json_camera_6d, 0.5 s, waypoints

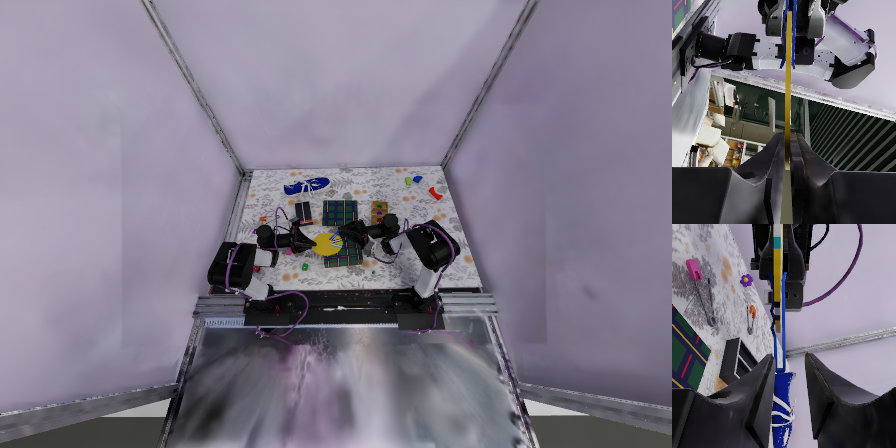R 23 31 896, -98 18 -12, -5 -73 -68, 23. L -89 78 863, 99 -10 4, -5 -76 -65, 3. Camera 958, -2 -50 -86
{"right": {"position": [0.023, 0.031, 0.896], "rotation": [0.211, 0.662, -0.719, -0.048, -0.728, -0.684], "gripper": 0.023}, "left": {"position": [-0.089, 0.078, 0.863], "rotation": [-0.099, -0.646, 0.757, -0.052, -0.756, -0.652], "gripper": 0.003}}

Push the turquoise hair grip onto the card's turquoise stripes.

{"right": {"position": [0.054, 0.012, 0.924], "rotation": [0.208, 0.648, -0.732, -0.056, -0.740, -0.671], "gripper": 0.050}, "left": {"position": [-0.089, 0.076, 0.862], "rotation": [-0.098, -0.654, 0.751, -0.053, -0.750, -0.660], "gripper": 0.000}}
